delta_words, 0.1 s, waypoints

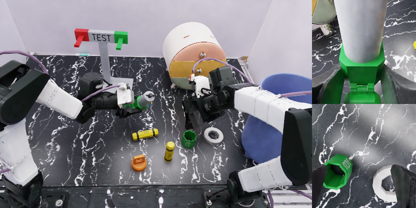R 185 628 528, -39 81 44, 82 8 57, 87. L -28 610 578, 95 19 23, 12 48 -87, 46. Camera 708, 4 72 69, 100 -6 0

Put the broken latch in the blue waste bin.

R left 57 up 26 away 22 tipaway 12 ccw 27 tipleft 6 open 1 L right 0 ccw 1 close 11
